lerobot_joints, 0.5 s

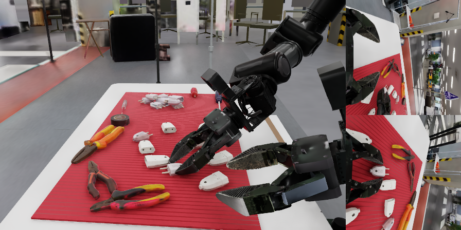R joints -34 -3 65 -76 -52 24 -45, 516 146 19, 75 27 -60, 34 -94 0, 44. L joints 0 88 -56 -108 67 -34 15, 442 370 126, 90 -25 -37, -27 -96 0, 86. Camera 483 787 395, 6 -93 -36, -100 -6 0
{"right_j1.pos": -34.0, "right_j2.pos": -3.2, "right_j3.pos": 65.3, "right_j4.pos": -75.6, "right_j5.pos": -52.5, "right_j6.pos": 24.0, "right_j7.pos": -44.8, "right_grip.pos": 46, "left_j1.pos": -0.4, "left_j2.pos": 88.1, "left_j3.pos": -55.8, "left_j4.pos": -108.2, "left_j5.pos": 67.1, "left_j6.pos": -34.0, "left_j7.pos": 14.8, "left_grip.pos": 91}

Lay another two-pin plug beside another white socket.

{"right_j1.pos": -35.8, "right_j2.pos": -7.7, "right_j3.pos": 63.7, "right_j4.pos": -86.0, "right_j5.pos": -59.5, "right_j6.pos": 29.9, "right_j7.pos": -51.4, "right_grip.pos": 48, "left_j1.pos": -0.4, "left_j2.pos": 88.1, "left_j3.pos": -55.8, "left_j4.pos": -108.2, "left_j5.pos": 67.1, "left_j6.pos": -34.0, "left_j7.pos": 14.8, "left_grip.pos": 91}
